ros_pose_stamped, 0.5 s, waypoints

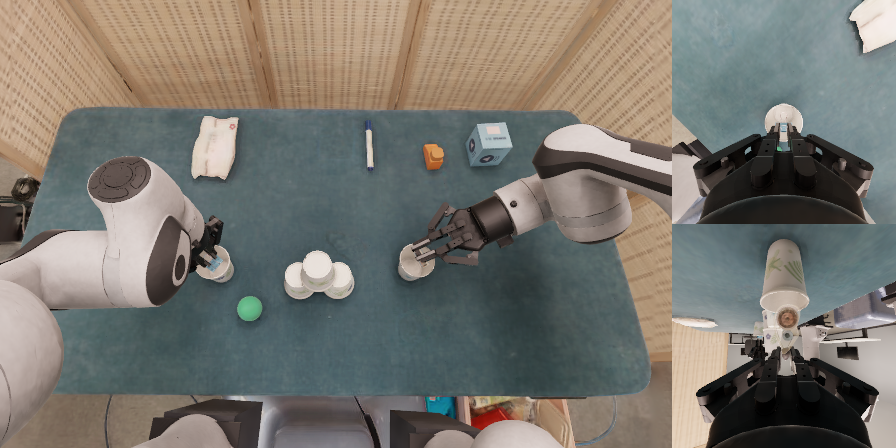R 387 -165 161, -38 85 -38, -91 -40 0, 14. L 361 252 118, 0 0 -100, 85 -53 0, 12. Camera 171 -1 835, 36 0 -93, 6 -100 2
right_pose: {position: {x: 0.3869, y: -0.1649, z: 0.1610}, orientation: {x: -0.695, y: 0.453, z: 0.469, w: 0.304}}
right_gripper: {position: 0.0137}
left_pose: {position: {x: 0.3607, y: 0.2518, z: 0.1181}, orientation: {x: 0.876, y: 0.483, z: -0.001, w: 0.001}}
left_gripper: {position: 0.0116}

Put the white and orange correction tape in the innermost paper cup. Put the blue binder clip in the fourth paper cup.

right_pose: {position: {x: 0.3889, y: -0.1637, z: 0.1054}, orientation: {x: -0.695, y: 0.451, z: 0.469, w: 0.306}}
right_gripper: {position: 0.0000}
left_pose: {position: {x: 0.3617, y: 0.2531, z: 0.0747}, orientation: {x: 0.875, y: 0.484, z: 0.000, w: 0.001}}
left_gripper: {position: 0.0000}
